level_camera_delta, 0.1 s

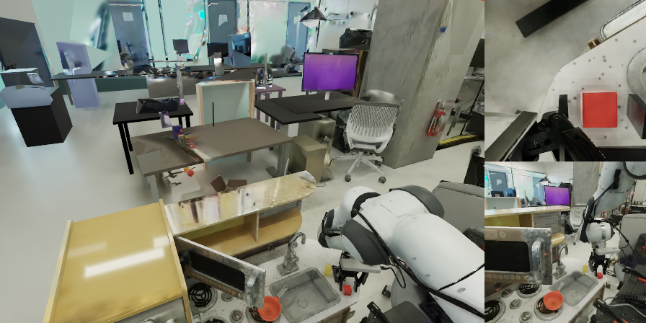R 439 964 688, -1 96 -27, -99 2 10, 56. Camera 991, 0 47 88, 100 0 0

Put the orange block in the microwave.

R501510507503499502460
